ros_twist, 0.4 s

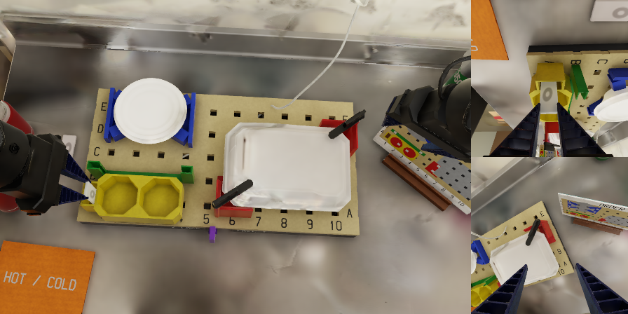R 426 -254 241, 32 11 -94, -39 -89 -24, 71. L 343 254 119, 0 -38 -93, 100 0 0, 26. Camera 149 13 857, 34 -2 -94, 5 -100 3

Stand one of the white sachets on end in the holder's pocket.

right_twist: {linear: {x: 0.000, y: 0.000, z: 0.000}, angular: {x: 0.00, y: 0.00, z: 0.00}}
right_gripper: {position: 0.070}
left_twist: {linear: {x: 0.005, y: -0.002, z: -0.020}, angular: {x: 0.00, y: 0.00, z: 0.00}}
left_gripper: {position: 0.000}
